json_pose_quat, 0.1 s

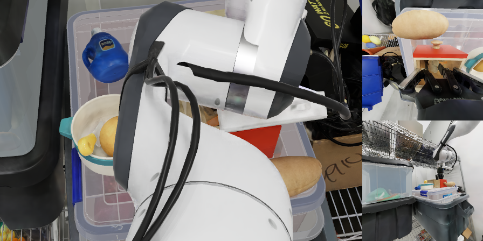R 691 -131 320, 23 2 -97, -11 99 0, 39. Camera 151 -11 1006, 61 -4 -79, -7 -100 0
{"arm": {"position": [0.691, -0.131, 0.320], "rotation": [0.114, -0.054, 0.992, 0.004], "gripper": 0.039}}

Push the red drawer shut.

{"arm": {"position": [0.678, -0.131, 0.358], "rotation": [0.186, -0.053, 0.981, 0.009], "gripper": 0.038}}
